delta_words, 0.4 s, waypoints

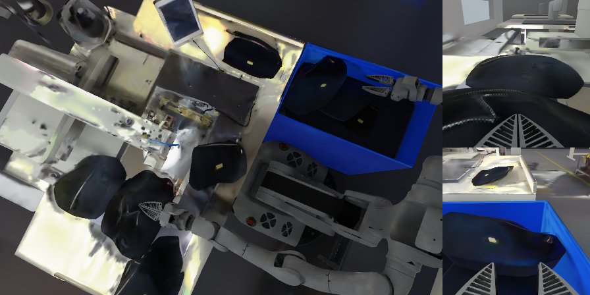R 689 1424 528, -81 46 38, 42 -1 91, 47. L -347 1394 -42, -90 34 28, 29 -1 96, 0. Camera 1462, 0 99 15, 100 0 0

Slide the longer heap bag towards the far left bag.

R left 21 up 6 tipaway 0 open 1 L right 10 down 14 near 7 tipnear 1 tipright 1
